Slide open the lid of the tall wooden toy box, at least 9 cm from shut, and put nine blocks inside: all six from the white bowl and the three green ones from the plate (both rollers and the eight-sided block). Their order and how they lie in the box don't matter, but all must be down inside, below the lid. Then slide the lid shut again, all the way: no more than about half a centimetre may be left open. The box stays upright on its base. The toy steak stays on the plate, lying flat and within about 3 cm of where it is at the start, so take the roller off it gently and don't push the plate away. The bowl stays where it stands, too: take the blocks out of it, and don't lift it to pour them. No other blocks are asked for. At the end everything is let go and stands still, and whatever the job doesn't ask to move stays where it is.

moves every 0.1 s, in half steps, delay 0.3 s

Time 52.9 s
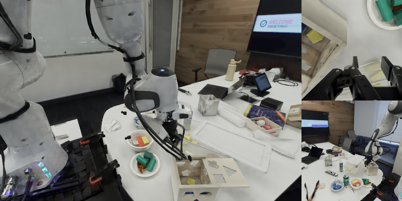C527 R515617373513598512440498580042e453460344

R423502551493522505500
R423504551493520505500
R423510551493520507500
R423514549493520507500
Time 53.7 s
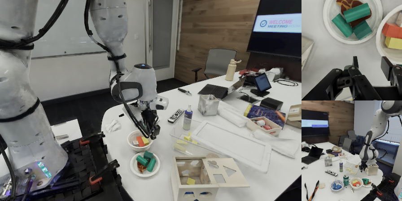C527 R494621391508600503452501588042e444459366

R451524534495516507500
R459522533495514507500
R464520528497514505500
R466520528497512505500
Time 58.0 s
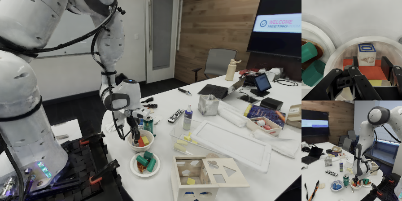C527 R473644408501600498464502593042e447477388

R502528502
R503524504
R503516504500500500460
R503510504500500500460
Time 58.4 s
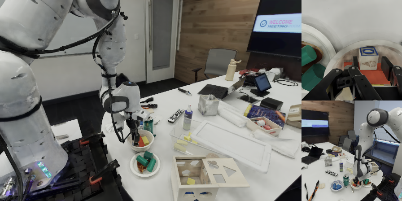C527 R473648407501600498464502593042e449480389

R503506504500500500462
R502504502500500500471
R502504502500500500471
R502504502500500500471
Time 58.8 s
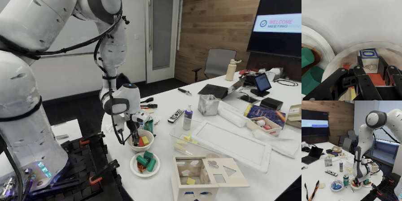C527 R473649407501600498464503593029e450482389

R502504502
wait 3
R497492496
R495482493
R493462493
R493440493
R493412493
R490388489
R491374481500494502490
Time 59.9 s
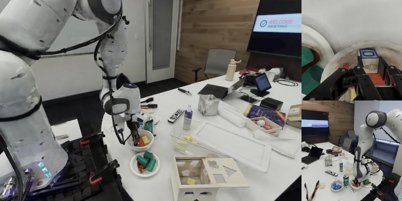C527 R474649408501600498464502593029e448480389

R494368473501488504490
R501380457501472504490
R511392444503460504490
R516412437503450504490
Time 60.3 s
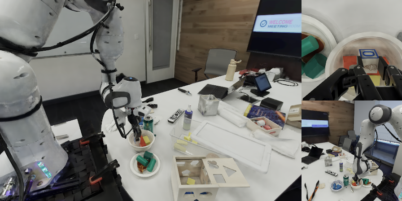C527 R476638408502600499463502593029e444472384

R520428432503446504490
R522440434505444505490
R521446440505444505490
R521450442505444505490
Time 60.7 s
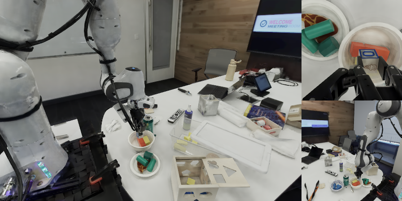C527 R481628403503600501446501584029e442463376

R524452444505444503490
R524452446505442503490
R524454446504442501490
R526454447504442501490
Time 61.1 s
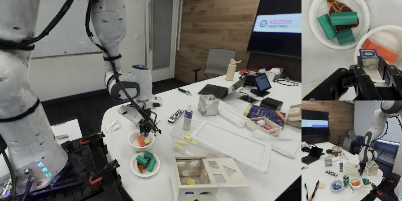C527 R489623394501600504423498564029e446459363

R528456447504442501490
R530458449504442501490
R534460448502442502490
R537462450502442502490
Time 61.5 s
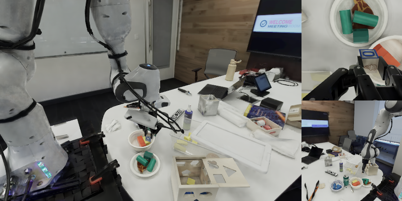C527 R495619386500600508408496540029e449458353

R537464450502442502490
R537466450502442502490
R537468450502442502490
R537470450502440502490
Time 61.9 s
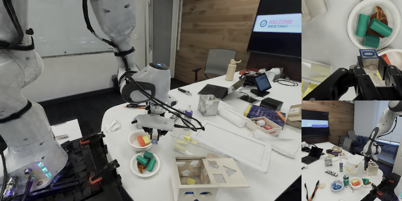C527 R502616380498599510401496516029e450457345

R537474450502440502490
R537478452503440504490
R539482451505442503490
R539486453505442503490
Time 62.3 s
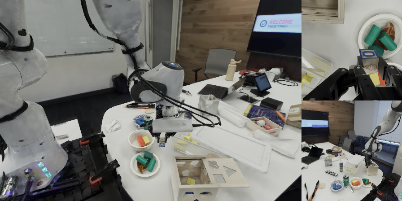C527 R510613371495599512401497484029e450457337

R541490453505442503490
R541494453505442503490
R543496455505442503490
R545496452503448504490
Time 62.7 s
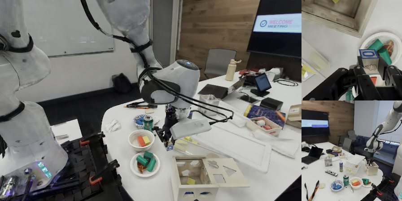C527 R517611363492599512410498457029e452458332

R542498457503458504490
R537498462501468504490
R530498469501478504490
R523496476499486504490
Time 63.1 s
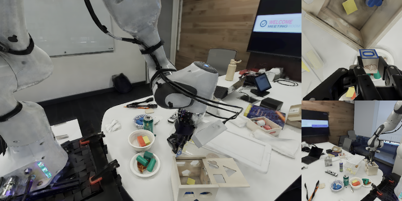C527 R524610356490599512422499438029e454460328

R517496479499490504490
R511496482499492504490
R506496485499494504490
R504496485497494505490
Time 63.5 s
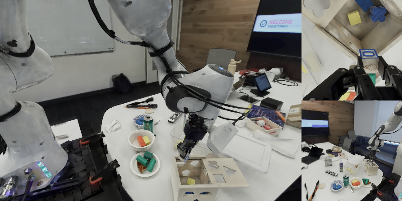C527 R530611350489599512428500431029e457463325

R504494485497494505490
R504494485497496505490
R502494486497496505490
R498494488497496505490
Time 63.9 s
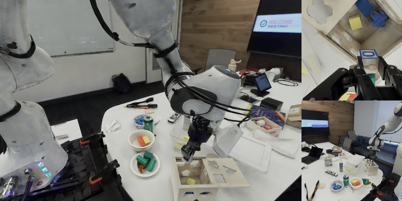C527 R533611348488598513429500430029e458464323

R493496493497496505490
R491494495497496505490
R489494498497496505490
R489494498496496503490
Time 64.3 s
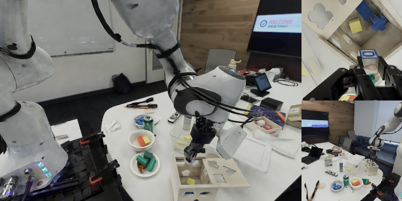C527 R535611347488598513428500430029e459465323

R491494497
R494494499
R494494499
R496494501
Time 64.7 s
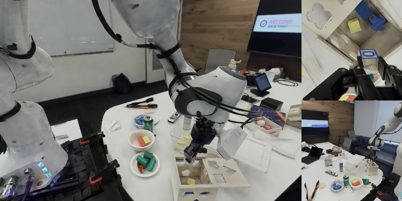C527 R534611346487598512429499429029e459465323

R498492498
R498494498
R498494498
R496498499
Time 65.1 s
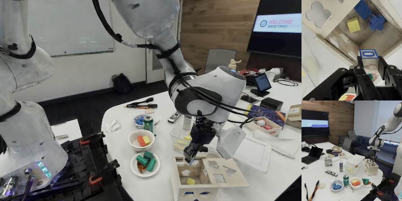C527 R534611347486598511430499429029e459465323

R496500499
R494502501
R494502501
R496502501
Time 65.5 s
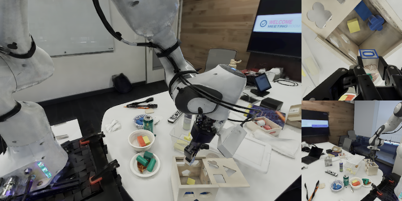C527 R534610346487599511430498429029e458465323

R498500500
hold
hold
hold
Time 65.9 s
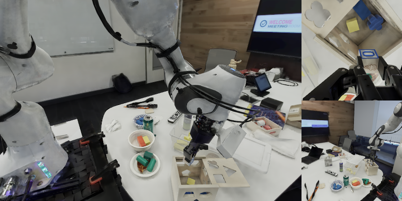C527 R533610346486598511430498429029e458464323

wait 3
R507506503499514496490
R511510504497528492490
R513512504494540489490
R511512506494548489490
R511510508494550487490
R511508508494552487490
